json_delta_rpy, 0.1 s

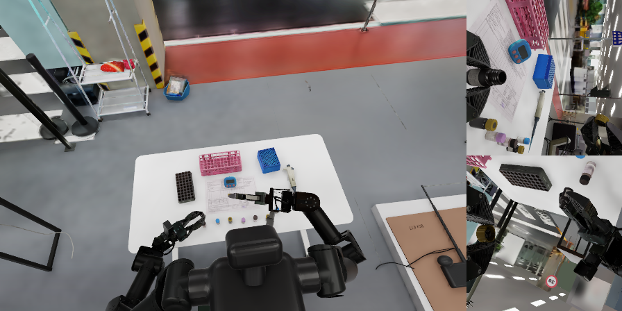R 394 38 252, 29 94 -20, -32 29 90, 22. L 374 192 94, 57 -80 -18, -81 -59 6, 22. Camera -100 46 1366, 54 -3 -84, -10 -99 -3

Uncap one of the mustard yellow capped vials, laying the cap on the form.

{"right": {"position": {"x": 0.2, "y": -0.4, "z": 0.8}, "rotation": {"roll": 2.5, "pitch": 9.0, "yaw": -2.1}, "grip": 0.09}, "left": {"position": {"x": 3.8, "y": 8.2, "z": -4.3}, "rotation": {"roll": 0.7, "pitch": 0.1, "yaw": 3.0}, "grip": 0.08}}
